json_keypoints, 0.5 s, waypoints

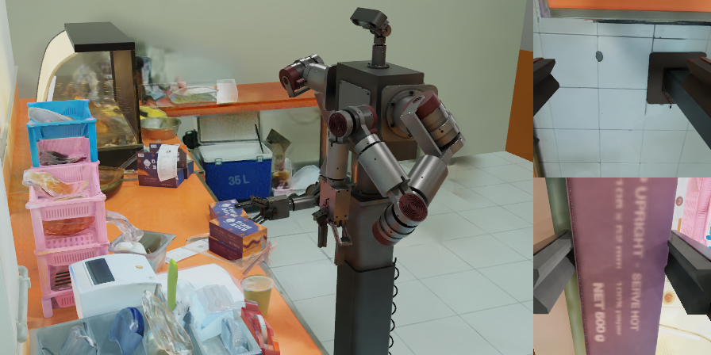R 335 -298 31, 100 -1 -3, 3 0 100, 53. L 322 457 223, 2 -3 -100, 1 -100 3, 82. Camera 936 1678 932, -32 -88 -34, -94 34 0
{"right": {"points": [214.7, -297.1, 35.4, 333.4, -297.7, -5.3, 335.9, -297.9, 67.9]}, "left": {"points": [319.6, 460.2, 342.7, 322.8, 405.8, 224.2, 321.8, 508.1, 221.3]}}

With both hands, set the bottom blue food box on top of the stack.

{"right": {"points": [216.7, -296.1, 34.5, 335.0, -296.3, -15.4, 338.2, -296.6, 75.9]}, "left": {"points": [319.8, 458.2, 343.8, 323.1, 403.5, 225.3, 322.1, 505.8, 222.3]}}
